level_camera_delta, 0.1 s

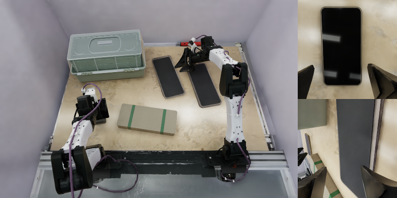R 151 889 689, -83 52 19, 55 82 15, 59. L -304 917 414, -13 75 64, 98 0 20, 92. Camera 966, -2 88 48, 100 3 0

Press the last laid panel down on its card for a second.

R520499496500497489501 L498512514503500500501
